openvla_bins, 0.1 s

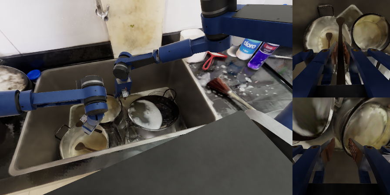R -154 5 873, -20 53 83, -90 24 -37, 32. L -265 149 676, -38 36 85, 46 -73 51, 12. Base. Head -21 55. Camera 532, -1 -58 -81

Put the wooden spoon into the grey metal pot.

128 128 128 128 128 128 112 126 132 128 128 125 124 0 128 128 128 128 128
